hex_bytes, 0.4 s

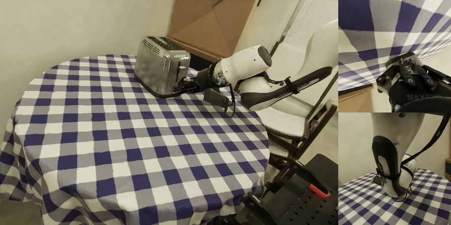R 118 378 718, -62 70 35, -76 -41 -51, 25. Camera 426, 12 56 82, 98 -22 0

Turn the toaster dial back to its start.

7F680C8126B7808942FFE
